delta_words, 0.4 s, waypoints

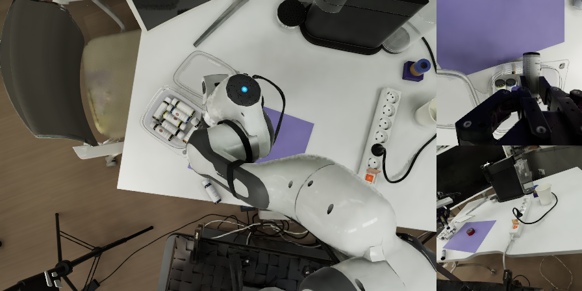R -51 1041 157, -27 96 -7, -55 -22 -81, 21. Camera 1159, -1 99 10, 100 1 0

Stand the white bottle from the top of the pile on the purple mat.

R right 46 down 6 near 64 tipaway 9 ccw 18 tipleft 24 close 21
